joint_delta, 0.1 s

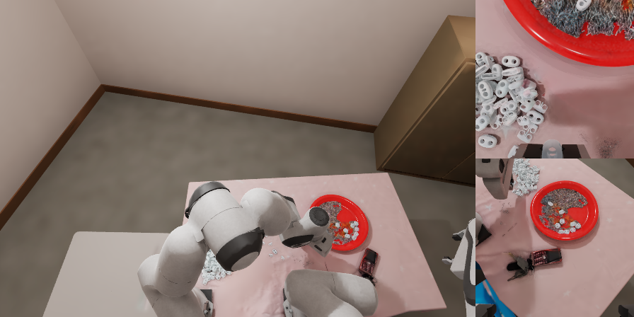R joints -7 -44 -62 -133 -20 102 -56, 113 -625 370, 21 24 -95, 74 -67 0, 78. L joints -51 24 -11 -132 15 157 14, 232 -244 85, 2 -1 -100, -69 -72 -1, 12. Camera -107 20 1199, 57 1 -82, -1 -100 -2

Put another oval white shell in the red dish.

L454616520697459405381497
